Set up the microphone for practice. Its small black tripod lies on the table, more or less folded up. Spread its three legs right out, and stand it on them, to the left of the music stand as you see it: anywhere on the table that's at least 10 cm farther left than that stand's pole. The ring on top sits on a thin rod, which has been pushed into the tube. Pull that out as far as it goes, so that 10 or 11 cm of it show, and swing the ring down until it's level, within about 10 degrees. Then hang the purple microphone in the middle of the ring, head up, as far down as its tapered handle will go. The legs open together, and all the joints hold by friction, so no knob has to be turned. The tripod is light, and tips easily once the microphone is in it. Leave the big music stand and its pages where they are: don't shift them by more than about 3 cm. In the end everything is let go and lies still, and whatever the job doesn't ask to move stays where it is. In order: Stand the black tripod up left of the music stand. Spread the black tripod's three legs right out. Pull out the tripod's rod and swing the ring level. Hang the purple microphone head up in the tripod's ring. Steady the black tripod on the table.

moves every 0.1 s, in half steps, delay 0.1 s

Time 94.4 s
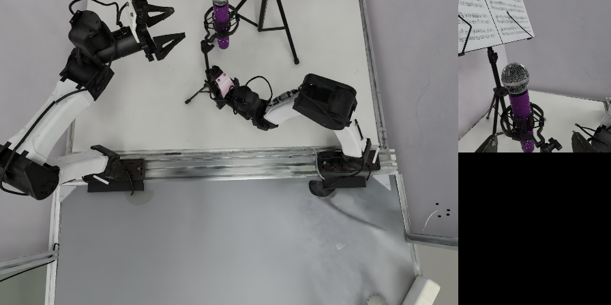C577 R482724366429522567432503427024 L472645363592503539539505408068

R494460504501500516489
R496462504501500516494
R496462504501500516500
R496464504501500516500
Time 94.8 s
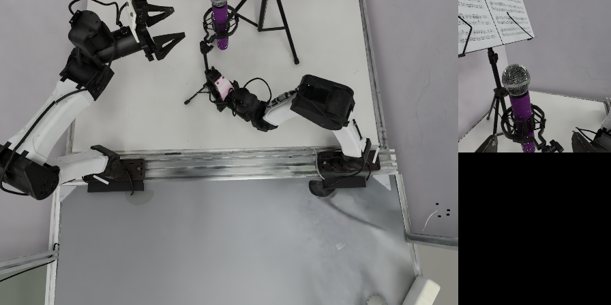C577 R482726365430524567432504427021 L472645363592503539539505408068

R496464504501500514500
R496466504501500514504
R496468504503500512500
R498468506505502510500
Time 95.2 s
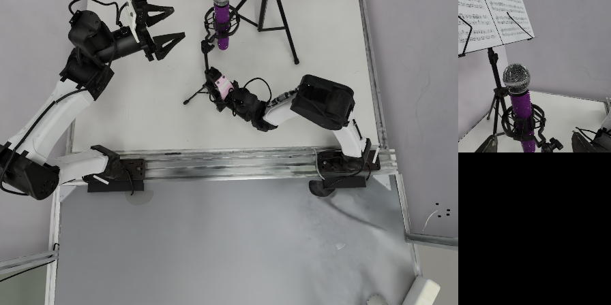C577 R482725365428523566433500426023 L472645363592503539539505408068

R502480506504502504500
R504490504
R504498504
R504506502
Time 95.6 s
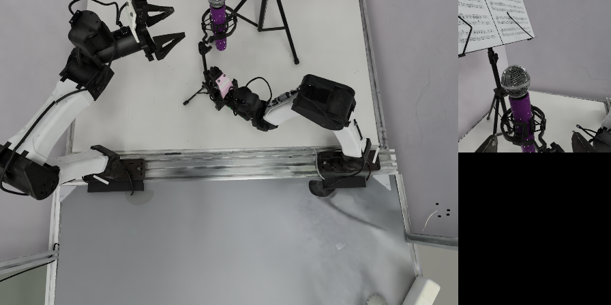C577 R481721364426518565433498425024 L472645363592503539539505408068

R504510502500502494500
R504512502500502494500
R504512502500502494500
R504510502500502494500
R504510502
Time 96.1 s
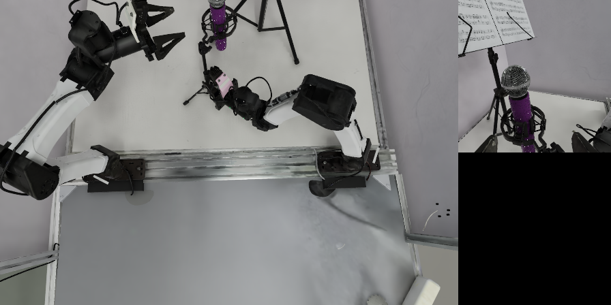C577 R481720365427518566433498426024 L472645363592503539539505408068

R502508500
R502506500
hold
hold
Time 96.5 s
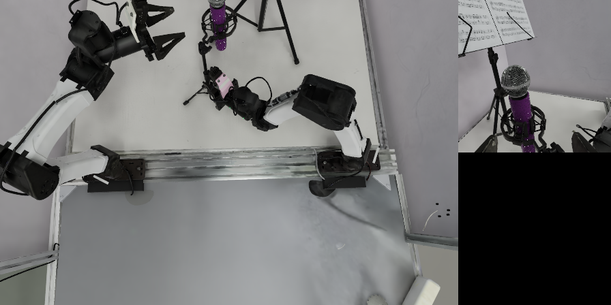C577 R481721365427519566433500426024 L472645363592503539539505408068

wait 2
R500502498
R504500496500500500512
R506500494500500500512
R517498485500500500511
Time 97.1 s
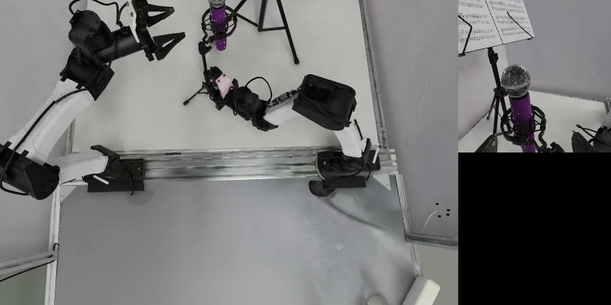C577 R481721365428519566433500426032 L472645363592503539539505408068

R527494475
R544482464
R549466455502502506500
R561456453503504510505
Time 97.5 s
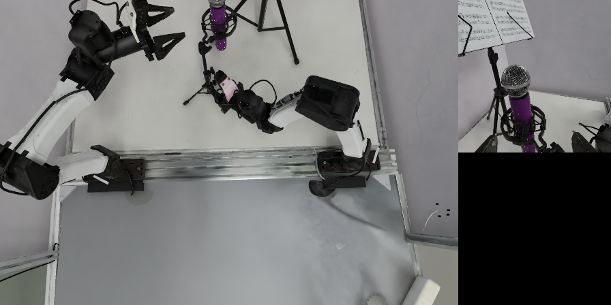C577 R487724362429523566432502427039 L472645363592503539539505408068

R568452458503508510505
R558460473501510510500
R561462481501512510507
R567462484501514510507
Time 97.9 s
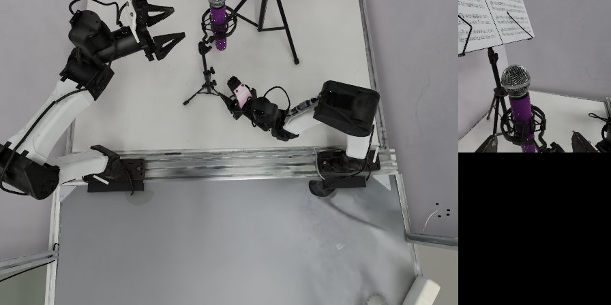C577 R497719356430522569430502428044 L472645363592503539539505408068

R575470482500514506500
R569468484500514508506
R557472487498514508505
R551486487496512504500
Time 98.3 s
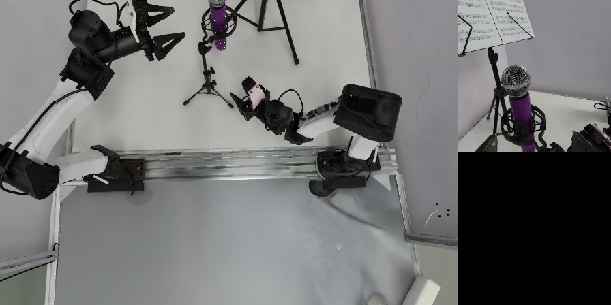C577 R508713354435519573426502433053 L472645363592503539539505408068

R543498488496510502500
R537504490496508500500
R529508492496506500500
R523508491496504498500
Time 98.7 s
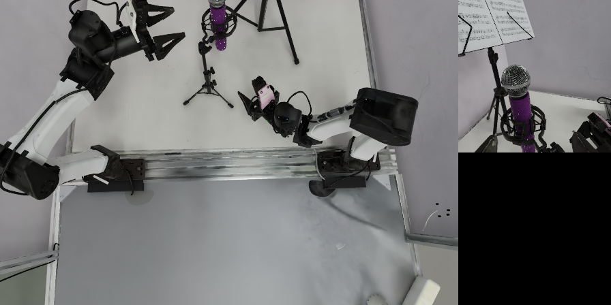C577 R514710353438517576422501437054 L472645363592503539539505408068

R521506491
R519506489496504500500
R521508489
R519510489496504500500
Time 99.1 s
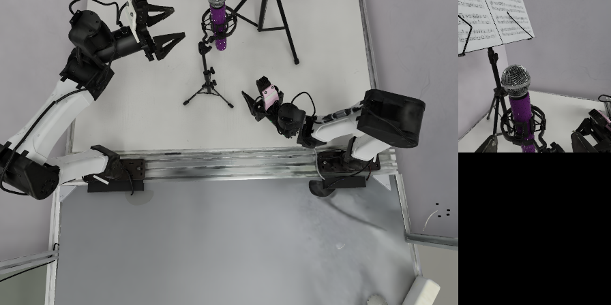C577 R517709352439517578421501438054 L472645363592503539539505408068

R514510493
R508510492
R504512494
R502514494
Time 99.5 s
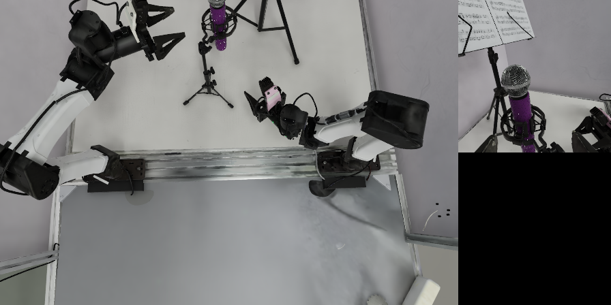C577 R519708352441517579420501440054 L472645363592503539539505408068

R502514494
R502514494
R502512494
R500510496
R500506498
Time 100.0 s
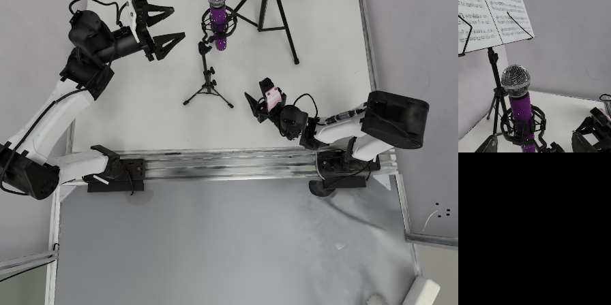C577 R519709351440518578420500440054 L472645363592503539539505408068

R500504500
R500504500
hold
hold
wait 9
